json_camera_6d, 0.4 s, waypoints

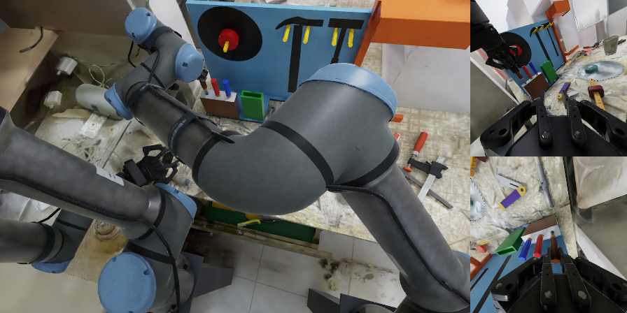R -116 -265 871, 31 10 94, -82 -48 32, 19. L -184 -12 843, 78 -51 35, 54 84 2, 39. Camera 1296, -14 -39 -91
{"right": {"position": [-0.116, -0.265, 0.871], "rotation": [-0.481, 0.874, 0.067, -0.819, -0.476, 0.321], "gripper": 0.019}, "left": {"position": [-0.184, -0.012, 0.843], "rotation": [0.305, -0.178, -0.935, 0.540, 0.842, 0.016], "gripper": 0.039}}

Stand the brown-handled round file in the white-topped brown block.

{"right": {"position": [-0.116, -0.265, 0.872], "rotation": [-0.482, 0.874, 0.067, -0.819, -0.477, 0.320], "gripper": 0.032}, "left": {"position": [-0.184, -0.012, 0.843], "rotation": [0.304, -0.179, -0.936, 0.541, 0.841, 0.015], "gripper": 0.039}}
